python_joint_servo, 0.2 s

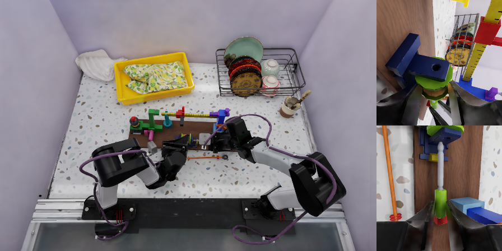R joints 30 79 32 1 -22 -59, 272 -101 55, 36 65 -67, 89 -3 46, 16. L joints -62 109 26 56 -50 -113, 278 13 52, 94 -15 -31, 31 -2 95, 37. Camera -159 8 966, 49 -1 -87, 0 -100 1
right.servo_j([0.531, 1.377, 0.560, 0.017, -0.386, -1.034])
right.gripper.move(0.016)
left.servo_j([-1.081, 1.901, 0.454, 0.969, -0.867, -1.966])
left.gripper.move(0.037)

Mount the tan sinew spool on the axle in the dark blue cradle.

right.servo_j([0.531, 1.374, 0.573, 0.023, -0.389, -1.045])
right.gripper.move(0.001)
left.gripper.move(0.022)
